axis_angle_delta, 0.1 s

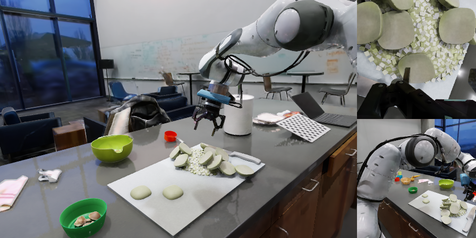R 665 -179 117, 10 38 -92, 88 39 26, 81. Camera 51 507 429, 73 -64 -26, -67 -74 -4

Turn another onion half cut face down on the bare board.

position: -0.7 0.9 0.2; rotation: -0.38 0.37 -0.85 14.2; gripper: 8.2
